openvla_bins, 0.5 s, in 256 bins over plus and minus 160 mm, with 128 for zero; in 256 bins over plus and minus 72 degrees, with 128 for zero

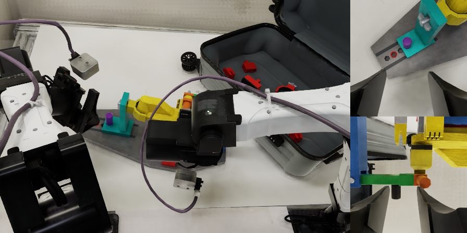R 53 2 698, -1 -8 100, -99 -16 -2, 40. L -208 -10 736, 46 -9 88, 78 51 -36, 59. Camera 710, 13 -64 -76

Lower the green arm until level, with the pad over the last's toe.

128 128 128 129 128 128 118 128 128 128 128 128 128 176
